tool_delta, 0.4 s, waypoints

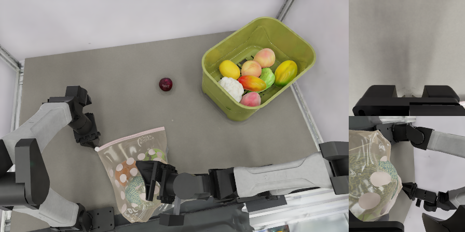R -79 672 117, -89 43 14, -43 -90 4, 70. L -284 808 213, 2 100 -2, 94 -1 35, 12. Camera 826, 1 92 38, 100 -1 0

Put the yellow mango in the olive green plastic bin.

R490524498502503500501 L519496467500500500524
